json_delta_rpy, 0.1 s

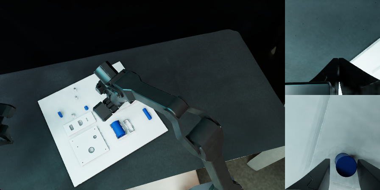R 418 24 53, 30 20 -93, 54 -84 -1, 23. L 321 370 129, -6 -21 -98, 89 -46 4, 0. Camera 20 -1 807, 47 -10 -88, -23 -97 -2

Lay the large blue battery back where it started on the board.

{"right": {"position": {"x": -0.2, "y": -0.2, "z": 6.3}, "grip": 0.33}}
